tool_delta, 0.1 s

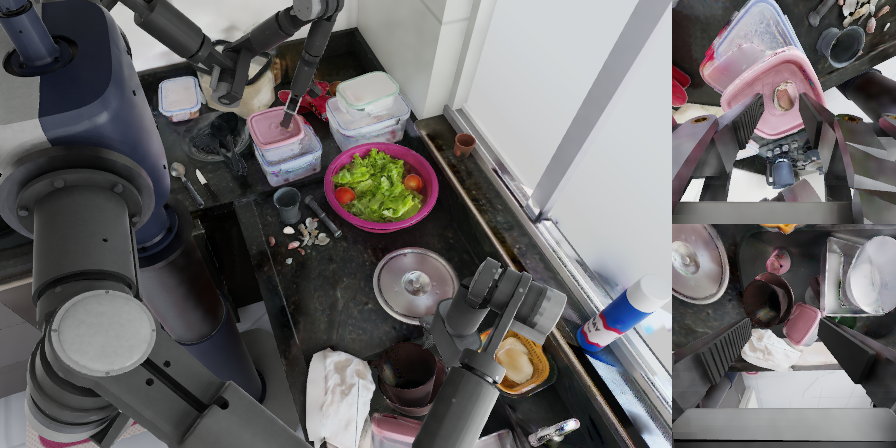R 186 850 278, 0 100 0, 32 0 -95, 73. L -127 836 933, -35 93 -5, -16 -11 -98, 40. Camera 1068, 0 82 58, 100 0 0

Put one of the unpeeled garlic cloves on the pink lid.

R499498500500500500502 L502515467500501500502
